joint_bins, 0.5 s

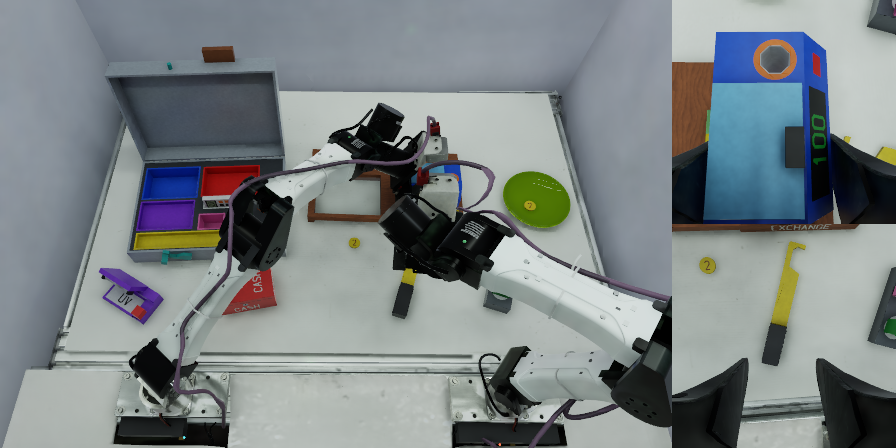R joints 52 71 61 -56 32 49, 214 -143 195, 62 -5 -78, -7 -100 1, 54. L joints -40 153 135 -24 43 31, 431 -184 84, -2 -87 -49, -100 2 1, 76. Camera -166 6 976, 49 0 -87, 1 -100 0

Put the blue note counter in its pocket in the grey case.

128 128 128 128 128 128 159 128 124 147 105 127 127 182
